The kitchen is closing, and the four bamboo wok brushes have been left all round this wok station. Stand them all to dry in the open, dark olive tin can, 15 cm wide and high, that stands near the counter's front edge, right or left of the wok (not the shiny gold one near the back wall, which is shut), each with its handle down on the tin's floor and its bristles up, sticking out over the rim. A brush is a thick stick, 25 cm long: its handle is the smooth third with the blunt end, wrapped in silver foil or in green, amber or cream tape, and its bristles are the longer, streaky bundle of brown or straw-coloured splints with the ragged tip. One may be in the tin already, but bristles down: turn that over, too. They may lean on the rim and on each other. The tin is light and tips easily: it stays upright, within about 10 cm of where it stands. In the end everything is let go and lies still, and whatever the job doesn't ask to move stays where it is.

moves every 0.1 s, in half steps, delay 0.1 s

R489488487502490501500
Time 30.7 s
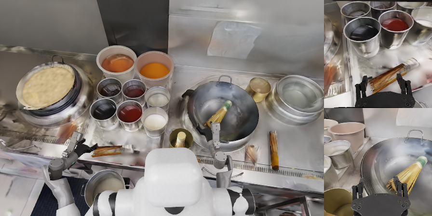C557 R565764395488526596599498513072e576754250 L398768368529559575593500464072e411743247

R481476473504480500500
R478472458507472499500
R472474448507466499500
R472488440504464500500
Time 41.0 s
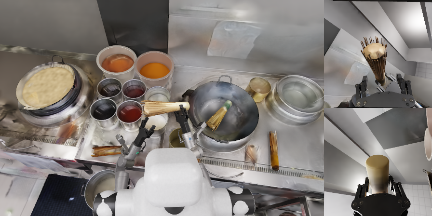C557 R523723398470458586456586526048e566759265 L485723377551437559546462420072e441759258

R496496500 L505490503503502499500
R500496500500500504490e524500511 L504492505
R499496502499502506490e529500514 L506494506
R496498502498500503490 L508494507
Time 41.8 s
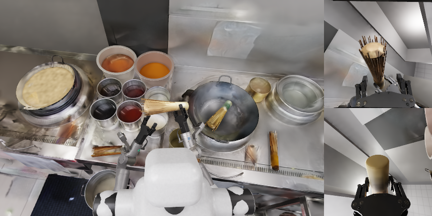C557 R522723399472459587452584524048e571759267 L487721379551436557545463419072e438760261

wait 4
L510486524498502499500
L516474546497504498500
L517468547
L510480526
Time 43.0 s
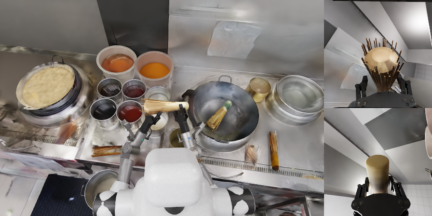C557 R522722399472459586452584524048e571759267 L494712391551437558543461419072e441762274

L508492507
L503496502
hold
hold
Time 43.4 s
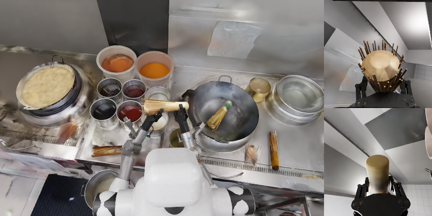C557 R522722399472459586452584524048e571759267 L496710392552437557543461419072e440761277

L500500500501502498460
L500500500501502498460
L500500500500500500460
L500500500500500500460
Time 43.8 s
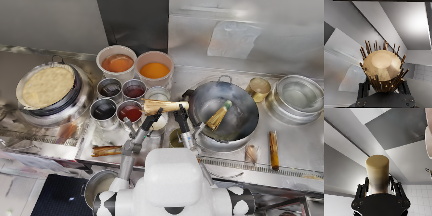C557 R522722399472458586452584525048e571759267 L496710393552436557542461418057e440761277

L500500500500500500460
L500500500500500500460
hold
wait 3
R498500499500500500525
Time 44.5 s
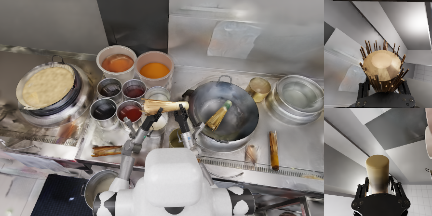C557 R522722399472458586452584525048e571759267 L496710392552436557542461418057e440761277

R498500499500500500525
R500500500500500500521
R500502500500500500505
hold
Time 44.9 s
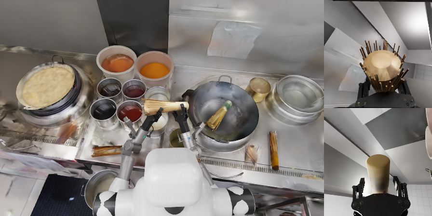C557 R522722399472458586452584525071e572759267 L496710393552436557543461418057e440761277

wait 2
R508514474 L496492516
R515526449 L491486532
R519534437 L489480540
R515524458 L491486527
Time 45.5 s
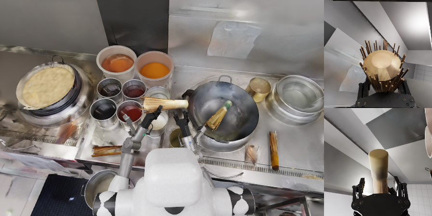C557 R524725392472458586452584525071e574757262 L495709396552436557542461418057e440761280

R516514463503498490500 L497490521500504504490
R524504458511498481500 L503494523496508511490
R529502466516498472500 L507496513497510517490e461488528
R526496474518496469500 L510502503496512519490
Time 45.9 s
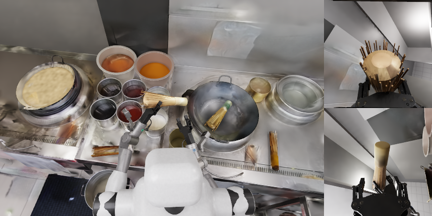C557 R527727384466456583459587529071e581754255 L495707401557440556541461417057e437760286

R529492482519496467500 L516508493496514519490
R527492485520496465500 L514506487496514519490
R527494488520496465500 L516508484496514519490
R529496489520496465500 L516508484496514519490
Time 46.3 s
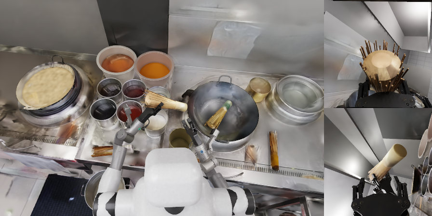C557 R532726380453455576479589540071e593750255 L497710400570451552538463415057e429758289

R529498493520496465500 L517510482495514520490
R530498496519496467500 L515510481498512520490
R529498498519496467500 L514510480496512519490
R528498500520496465500 L515512481495514520490
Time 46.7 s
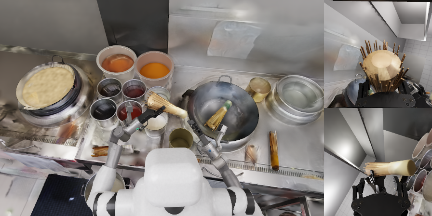C557 R537726378439458567499585552071e604744257 L501713396580463547535465413057e423755291

R526498503520494465500 L514510480495514520490
R524498507520494465500 L515510478496512519490
R524500511520496465500 L515510478496512519490
R523500513519494467500 L515512478495514520490
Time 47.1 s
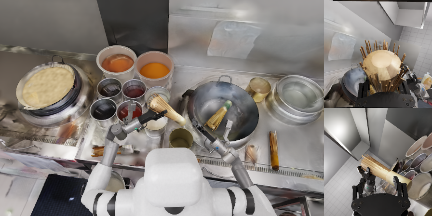C557 R542726378427466559517575564071e612739262 L504716392588477540531466412057e417751293

R522502515519494467500 L513512477497514521490
R521504516520494465500 L514512476498512520490
R520504518520494465500 L514512476496512519490e487486515
R520504521521494466500e517482535 L514514476495512520490
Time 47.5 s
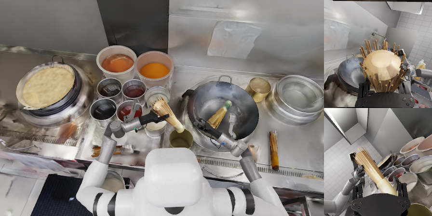C557 R545727380417478551530559575071e619733268 L507719388594491533528467410057e413748296

R520508518520492468500e515484534 L511512476495512520490
R521510519518492469500 L512512475495512520490
R521512519519494467500 L512514475498512520490
R521512519521494466500 L510514474498512520490
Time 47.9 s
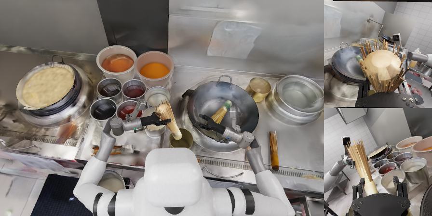C557 R549730383410493544538540584071e622729275 L509723382597506524525466409057e410744300

R522514517520492468500 L510516474495510520490
R522514517520492468500 L511516472497510521490
R524516518520492468500 L510518474497510521490
R525518517522492469500 L510518474495510520490
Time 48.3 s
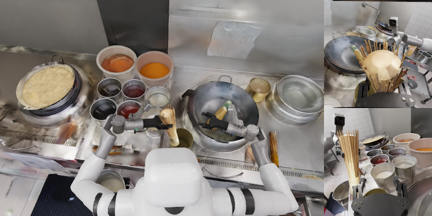C557 R553734386408509538539517590071e625725281 L511727377596521516523467409057e408741304

R525520517522492469500 L510520474496510519490
R525520517520490468500 L509520475498510520490
R526518519520490468500 L508522477499510518490
R526518519519492470500 L510522478499508518490
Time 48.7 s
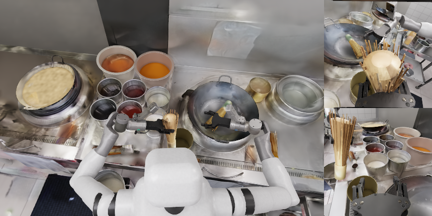C557 R558740389410526534534494594071e626721287 L514731372593535509521467408057e407737308

R527520517519492470500 L510526478499508518490e485470522
R528520516520490468500 L513524482500508516490e485468522
R528520516520490468500e509472521 L509530484502506517490
R527520517519490470500e510472519 L511530485500506516490
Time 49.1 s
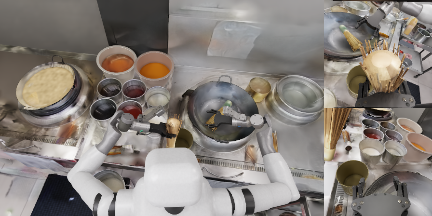C557 R564745392415541533524474594071e627719291 L516737367589546504520469407057e406732312

R531522518519488467500 L513528485500506516490
R531520518518486469500 L514526487501506514490e500476525
R529518518519486470500 L513526489501506514490e498472524
R529520518519486470500 L509528492501504514490
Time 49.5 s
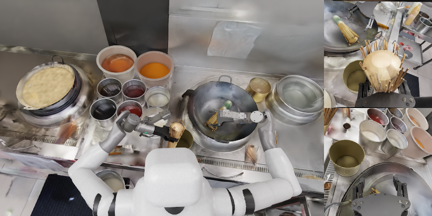C557 R570751395424557532506457590071e628715295 L519743364583555500519471406057e406730316

R530518517517486470500e504478518 L510520494501502510490
R530518517515486469500e504476518 L507514495501502507490e498478515
R536520518514484467500 L503506499e490472513
R533520519515482469500 L495504504
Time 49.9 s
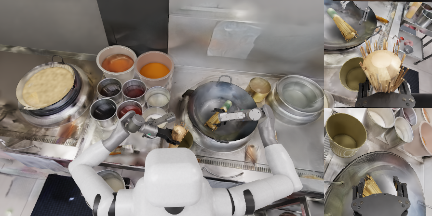C557 R577756398436570532486448584071e627712298 L521746362580560498519472406057e407727319

R531518518512482470500 L495502504
R532520516511482469500 L498500503
R531518518511482469500e498480524 Le487474507
R531518518509480468500e497476526 Le484468507
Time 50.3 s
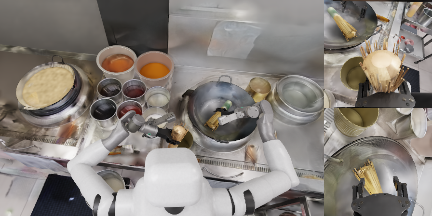C557 R584761402449581531462447576071e626711303 L521746362580560498519472406057e406725320

R538516519505480466500 L494504506
R535516520504480468500
R528518520502482471500
R522518517499484477500 Le487472507
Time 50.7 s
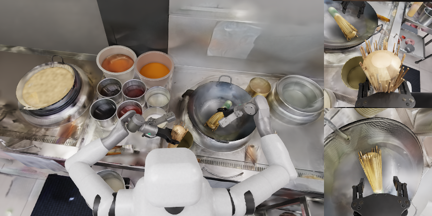C557 R592765405466590528440457567071e624708308 L521747363579561498519473406057e404722320

R514514515499488481500e492480526 Le486468508
R507514513501494489500e498478515 L495502504
R505512507501496494500
R502514504
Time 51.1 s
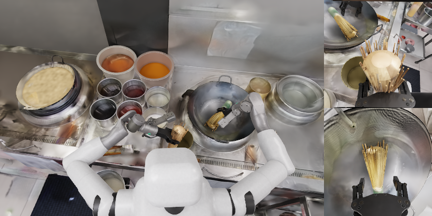C557 R595769408475593526431464562071e622707313 L520747363579561498519473406057e403719321

R497512505 Le490476506
R498510503 Le490472506
R498512503499498497500e501486507 L496502502
R498512503e500484509
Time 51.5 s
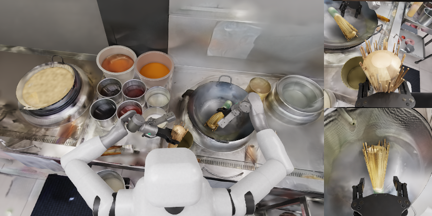C557 R595771409475593526430465562071e622707314 L520747363579561498519473406057e402716322

R502506504
R503502502
R500502500 Le495486504
Le496486502
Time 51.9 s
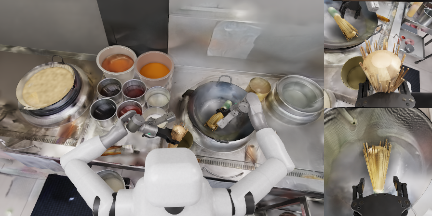C557 R595773409476594525429465562071e622705315 L521747363579561498519472406057e402716322

hold
hold
hold
R500512504 L501474510506498494490
R498524508 L502448522511496488490
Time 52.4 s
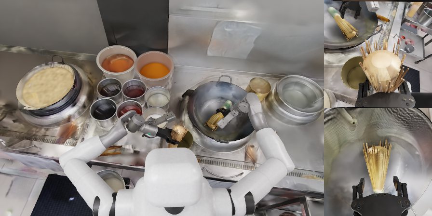C557 R595773410476594526429465562071e621705315 L520746363580560499519473406057e401714322

R499528506 L506436533518494485490
R499524506 L511436538520490486490
R499522506 L512438539518490485490
R499514502 L510462519510496490490
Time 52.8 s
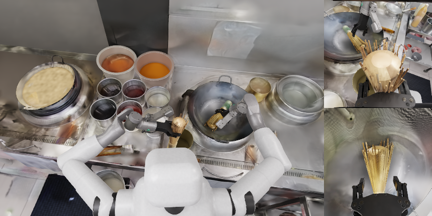C557 R595778411476594526429465562071e620707316 L522734370585551510522482404057e400713321

R499518502 L514476524514488492490
R496524507 L524472539520480488490
R493530505 L531484534519476488490
R493530505 L532502532518470489490
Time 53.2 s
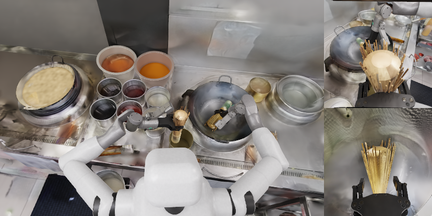C557 R594782412476594526429465562071e618708318 L525727378586543527533492406057e401716321

R493530505 L530526519514472492490
R492530507 L529542510508474493490
R492530507 L520562502502484497490e524554482
R493530505 L515572497e516544479
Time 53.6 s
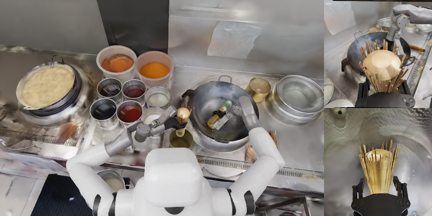C557 R593787414476594526429465562071e616710320 L530733384580535549552499415057e405725319

R494524503 L506558501
R496512500 L502558504
L505564507
L503578506
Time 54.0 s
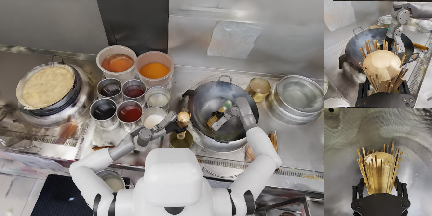C557 R592791415476594526429465562071e614712321 L531745386580534550553499415057e407730316

L503554502
L503552502
L506560506
L504576505e518530485
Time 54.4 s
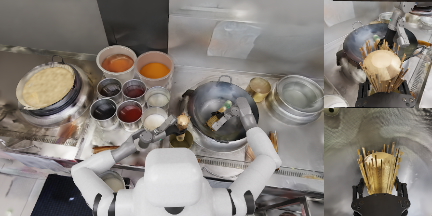C557 R592791415476594525429465562071e614712321 L531757387580534549553499415057e408733315

L503554502e514524487
L503542502
L504540505
L503544502
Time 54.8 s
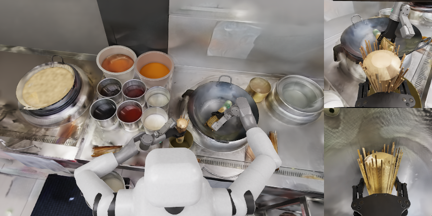C557 R592791415476594525429465562071e614712321 L531767389580534549553499415057e411737313

L504534500
L504526500
L505522498
L504518500
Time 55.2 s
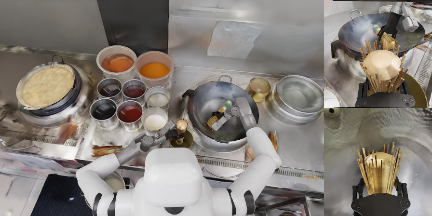C557 R592791415476594525429465562071e614712321 L531774390580535549553499415057e412739312

L504514498
L504510498
L504506498
L505506498
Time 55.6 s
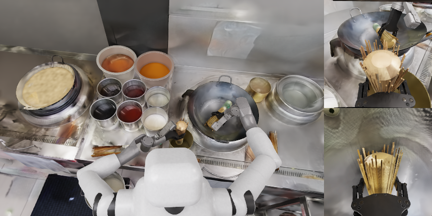C557 R592791415476594525429465562071e614712321 L531777390580535549553499415057e413739312

L505508498
L504512498
L504508498e506510494
L505502496e504508493
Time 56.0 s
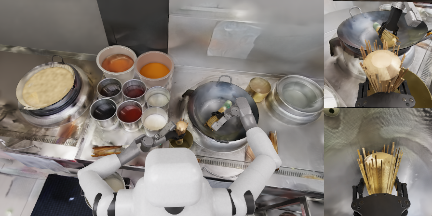C557 R592791415476594525429465562071e614712321 L531779390580535549553499415057e414740312

L504498498
L504498498
L504496498
L504496498
L504498498
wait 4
R500500500500500500460 L500500500500500500516
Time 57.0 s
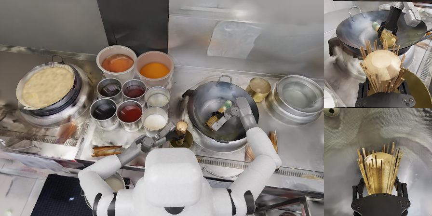C557 R592791415476594525429465562071e614712321 L532779390580535549553498415057e414741312

R500500500500500500460 L500500500500500500516
R500500500500500500460 L500500500500500500513
R502500501500500500460
R502500501500500500460
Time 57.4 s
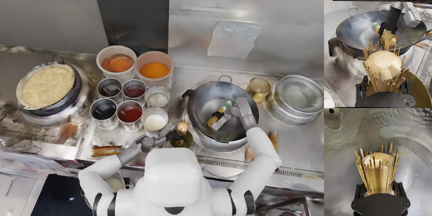C557 R592791415476594525429465562054e614712321 L532778390580534549553498415071e414741311

R502500501500500500460
hold
R503480499 L474492485
R506460497499498497490 L450482470
R505452503 L446482469500498500500
